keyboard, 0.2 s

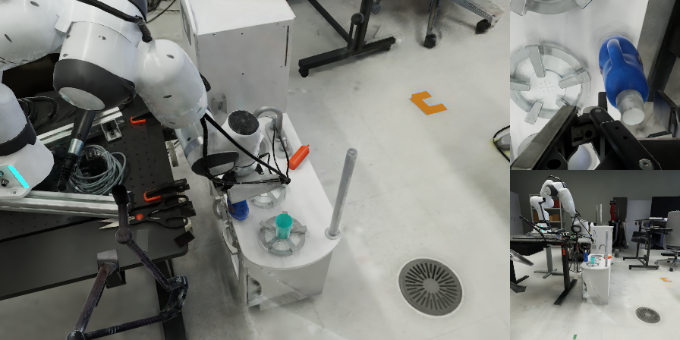R -45 1091 820, -8 98 19, -92 1 -39, 48. Camera 1202, 0 77 63, 100 -1 0

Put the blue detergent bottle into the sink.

> s1 x39
